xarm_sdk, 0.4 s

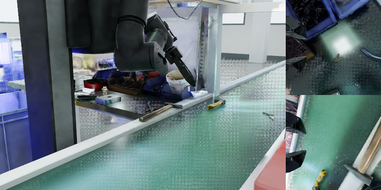R 270 -289 150, 32 -50 -81, 86 51 3, 38. L 442 122 85, 7 -2 -100, -83 55 -7, 41. Camera -711 -795 364, 77 60 -24, 61 -79 0
right.set_servo_cartesian([270.0, -289.2, 150.4, 177.9, 36.1, 119.3])
right.set_gripper_position(350)
left.set_servo_cartesian([442.5, 122.1, 85.5, -176.1, 1.3, -123.5])
left.set_gripper_position(379)

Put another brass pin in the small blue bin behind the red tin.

right.set_servo_cartesian([270.0, -289.1, 150.4, 177.8, 36.1, 119.2])
right.set_gripper_position(359)
left.set_servo_cartesian([387.3, 77.3, 66.0, -179.8, 0.7, -147.5])
left.set_gripper_position(394)
